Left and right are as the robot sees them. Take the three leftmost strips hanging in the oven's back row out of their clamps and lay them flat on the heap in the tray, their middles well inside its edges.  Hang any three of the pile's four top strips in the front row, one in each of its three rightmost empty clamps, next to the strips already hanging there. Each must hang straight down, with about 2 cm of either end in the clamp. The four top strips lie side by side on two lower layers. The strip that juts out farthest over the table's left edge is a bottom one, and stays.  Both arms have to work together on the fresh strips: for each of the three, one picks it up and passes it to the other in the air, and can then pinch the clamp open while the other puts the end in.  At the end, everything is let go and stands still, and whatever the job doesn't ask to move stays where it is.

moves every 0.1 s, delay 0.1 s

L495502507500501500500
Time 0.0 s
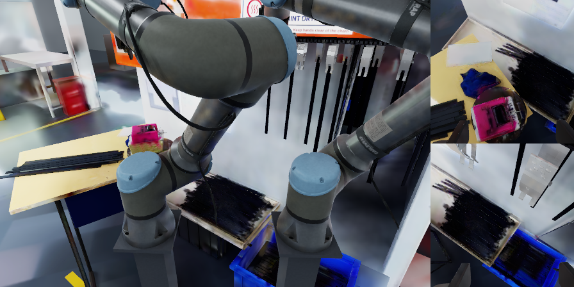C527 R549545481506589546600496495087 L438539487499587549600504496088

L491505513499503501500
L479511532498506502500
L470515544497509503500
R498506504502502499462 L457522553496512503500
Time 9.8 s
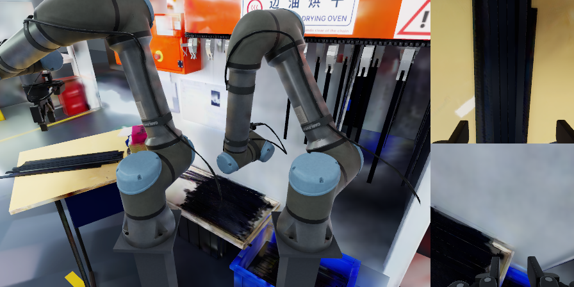C527 R548652519537569562593475472031 L334601483501600500524499403088

R537427505518513503500
R537427505518512502500
R537427505518512502500
R535431504517512502500
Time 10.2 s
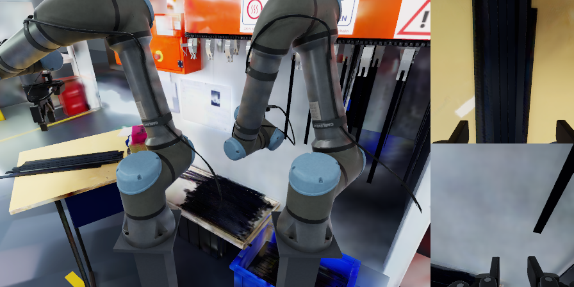C527 R561626520546555570587487453031 L334601483501600500524499403088

R533435503516512503500
R524452502512509502500
R516467502508506501500
R507486501504502500500
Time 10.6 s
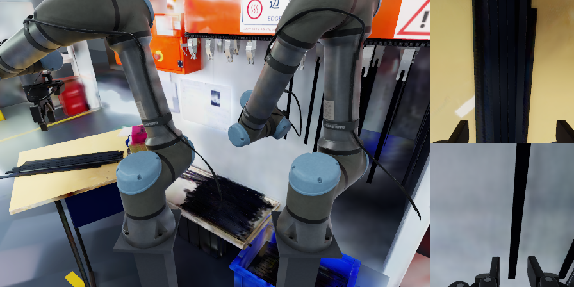C527 R572605521554544572581498441031 L334601483501600500524499403088

R503493501
hold
hold
hold
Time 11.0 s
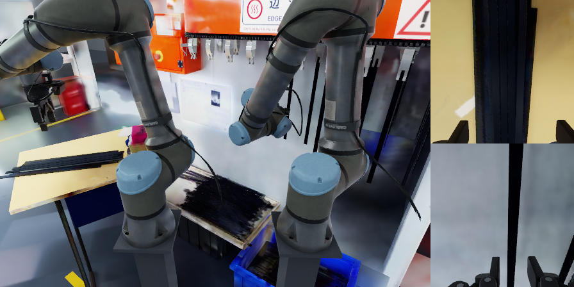C527 R573602521554542573580500440031 L334601483501600500524499403088

R505499507
R511499513
R521500526
R527501534
R525501532
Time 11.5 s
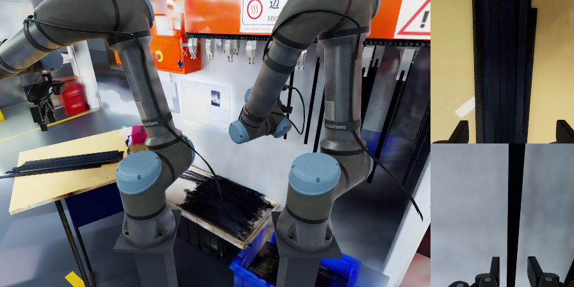C527 R578602527555542573580500440031 L334601483501600500524499403088

R519500523
R509500511500500501468
R504500505500500501468
R500500501500500500470
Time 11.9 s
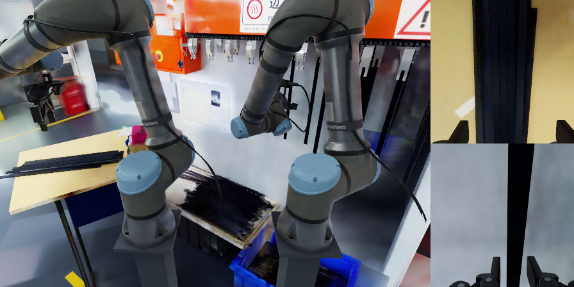C527 R585602535554542573580500440022 L334601483501600500524499403088

R500499501500500500486
R500499501500500500486
R500500500500500500486
hold
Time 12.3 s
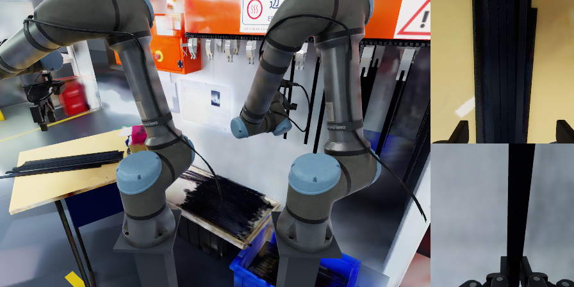C527 R585602535554542572580500440014 L334601483501600500524499403088

hold
R500508500
R500516500
R498529499
R497536499498499500490
R484547495493495499490
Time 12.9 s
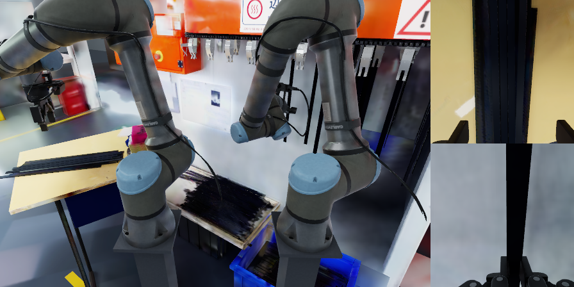C527 R585608535554542573580500440014 L334601483501600500524499403088

R473552492488492498490
R461559488484489498490
R458563487483488498490
R456566486482487498490
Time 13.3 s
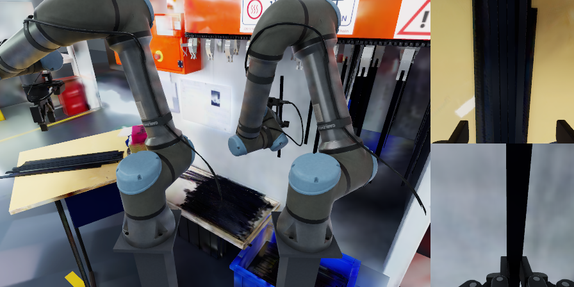C527 R575628532548552571585491449014 L334601483501600500524499403088

R456566486482487497490
R457565487482488497490
R456565487483488497490
R456565487483487497490
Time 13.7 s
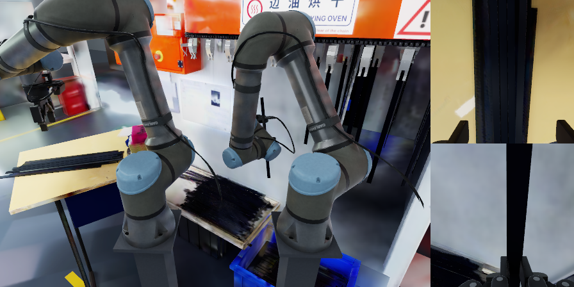C527 R558651528539566564592478467014 L334601483501600500524499403088

R456566486482487497490
R457565486482487497490
R457565485482488497490
R457565486482487497490
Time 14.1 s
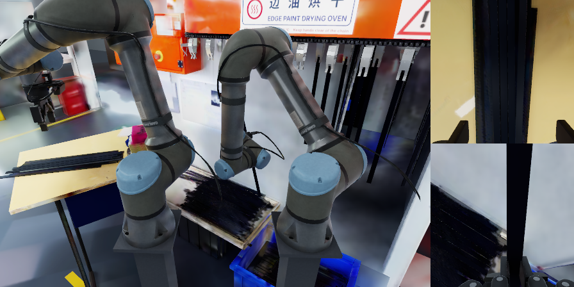C527 R542675523532578554595470488014 L334601483501600500524499403088

R457566488481486497490
R460568495478484497490
R462569501475483497490
R470565512472481496490
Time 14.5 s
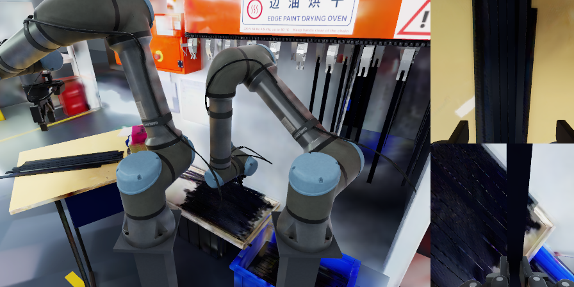C527 R527699520526589538593467514014 L334601483501600500524499403088

R476562519471479496490
R486554530470478495490
R491549535470479496490
R497543540470479495490
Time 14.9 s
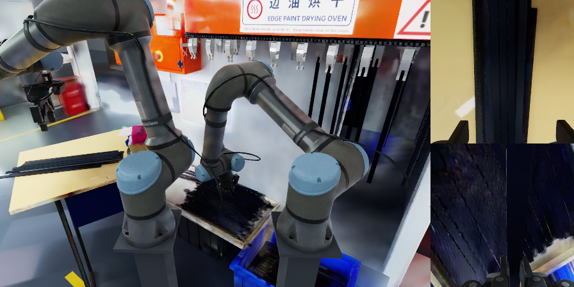C527 R518721528525596510583474549014 L334601483501600500524499403088

R499542540470479496490
R500544539472480496490
R501548536474482496490
R501547520484489497490
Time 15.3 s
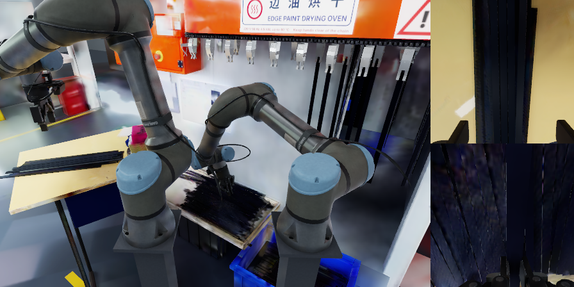C527 R517736544531593482566493575014 L334601483501600500524499403088

R502545507493495499490
R502534497
R501527499
R501514498
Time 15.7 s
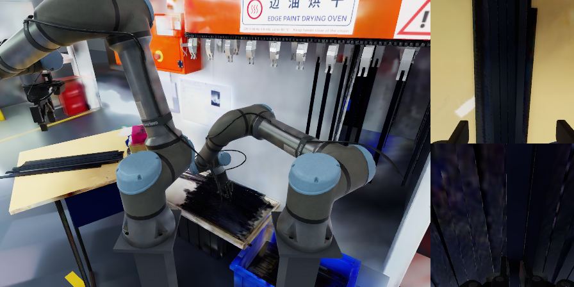C527 R518750548534591475560500580014 L334601483501600500524499403088

R501507499
hold
hold
R500501498
R500501498
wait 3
R500500499500500500518
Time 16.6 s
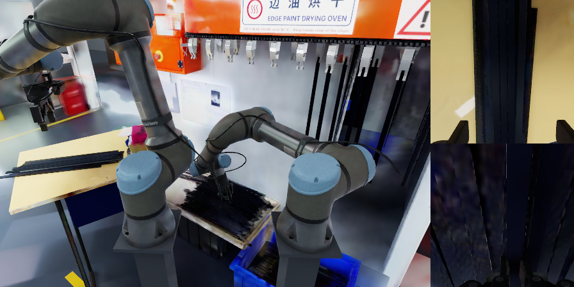C527 R518753547534591475560500580014 L334601483501600500524499403088

R500500500500500500518
R500491500500500500518
R499482501500500500508
R500462494504503501500
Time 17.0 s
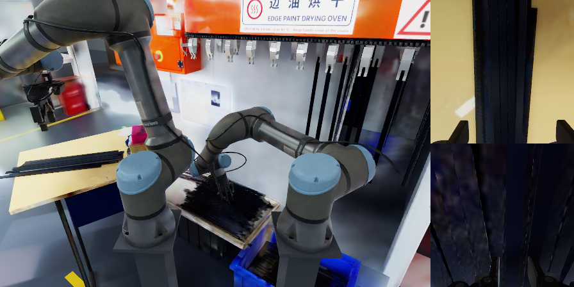C527 R518752547534590474560500580032 L334601483501600500524499403088

R499447490509506502500
R499443475519513503500
R499450466526518504500
R501454458530522504500
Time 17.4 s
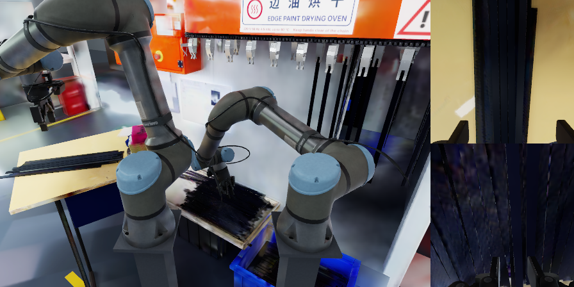C527 R518735540530594485568490572031 L334601483501600500524499403088

R501454460530522504500
R505450461530522504500
R510446462531521505500
R520438468530520504500
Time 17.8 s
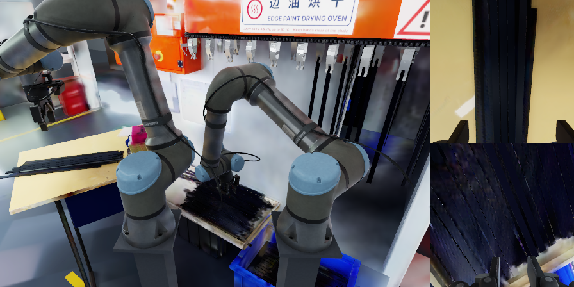C527 R520719525525596514586471543031 L334601483501600500524499403088

R526434472528520504500
R533431481524518503500
R537432486522516504500
R541433493519513503500
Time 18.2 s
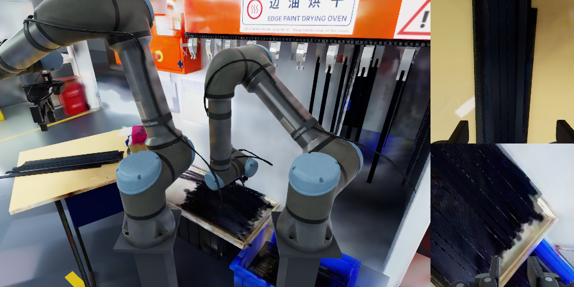C527 R530695515528588540594466510031 L334601483501600500524499403088

R543433495518513503500
R544433496517512502500
R545433496517512502500
R544434496516512502500
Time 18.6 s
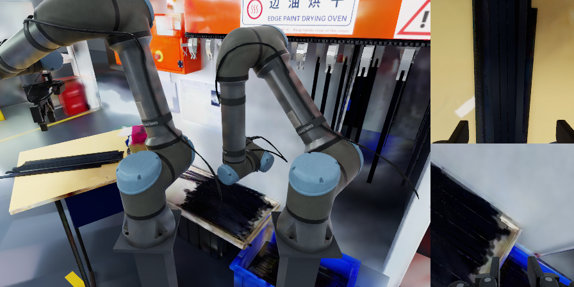C527 R546671512533578554594469487031 L334601483501600500524499403088

R545433496516512502500
R545433496516512502500
R545434495517512502500
R545434496517512503500
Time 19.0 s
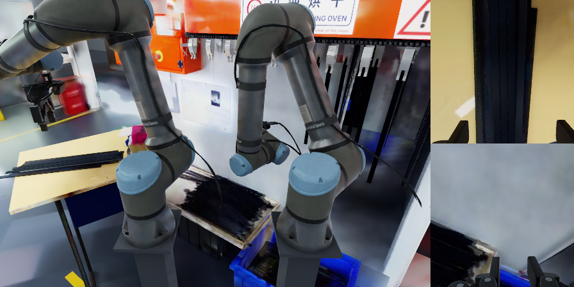C527 R562647510540567563591476467031 L334601483501600500524499403088

R545434495517512503500
R546433495516512502500
R546434494516512502500
R544438495515512502500
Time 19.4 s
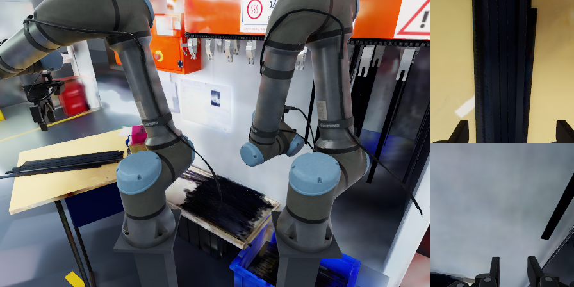C527 R579623508548554569586488450031 L334601483501600500524499403088

R541442495515511502500
R529457496511508501500
R520470497507505501500
R509488498503502501500
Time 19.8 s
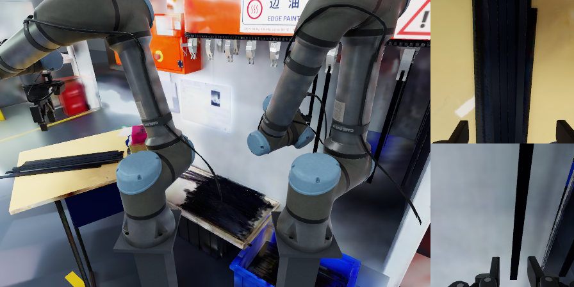C527 R592604507556543571579498439031 L334601483501600500524499403088

R505494500
hold
hold
hold
